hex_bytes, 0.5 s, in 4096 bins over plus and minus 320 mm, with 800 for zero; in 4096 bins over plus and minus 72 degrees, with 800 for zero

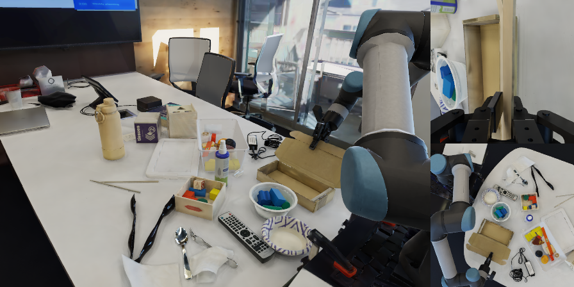R 407 500 996, -59 64 -49, 50 77 40, 6. Camera 618, 1 45 89, 100 -3 0

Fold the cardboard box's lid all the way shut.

7FC6A683B4988037F4FFF
